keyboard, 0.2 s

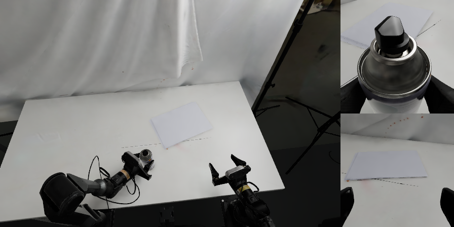R 207 806 296, -35 28 89, 93 1 36, 100. L -129 881 343, 54 44 71, 79 0 -61, 60. Camera 975, -1 83 56, 100 2 0

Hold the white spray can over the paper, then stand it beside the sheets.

R> x2 L> x41
